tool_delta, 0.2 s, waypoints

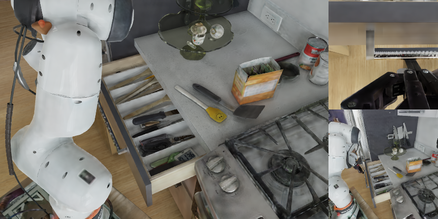R -277 850 787, 40 90 15, 42 -3 -91, 0. Camera 762, 1 75 66, 100 -1 0

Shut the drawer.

R549486526504499500499
